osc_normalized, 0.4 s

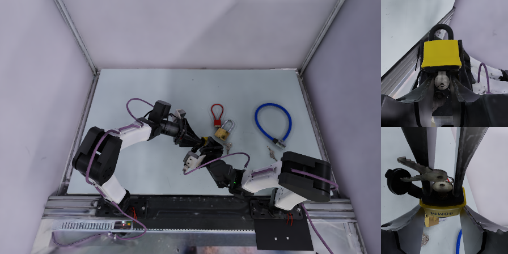R 236 -32 120, 88 45 -16, 35 -37 86, 43. L 231 6 139, -4 -91 -41, 30 -40 87, 19. Camera -186 26 966, 51 1 -86, 1 -100 0

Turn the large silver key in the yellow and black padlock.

[0.000, -0.002, -0.002, -0.005, -0.011, -0.015, 1.00, 0.002, -0.014, 0.020, 0.279, -0.428, -0.298, 1.00]
